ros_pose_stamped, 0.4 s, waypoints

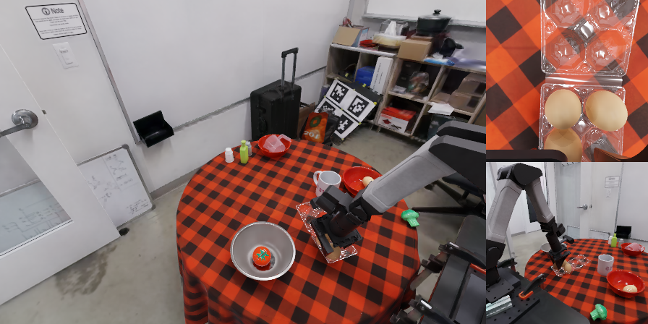R 344 28 50, 29 -12 -95, -37 -93 1, 68. Camera 218 494 747, 59 -51 -63, -68 -73 -5
pose: {position: {x: 0.3437, y: 0.0276, z: 0.0497}, orientation: {x: 0.969, y: -0.188, z: 0.157, w: 0.034}}
gripper: {position: 0.0678}

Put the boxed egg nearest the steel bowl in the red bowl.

pose: {position: {x: 0.3467, y: 0.0282, z: 0.0514}, orientation: {x: 0.969, y: -0.184, z: 0.158, w: 0.032}}
gripper: {position: 0.0684}
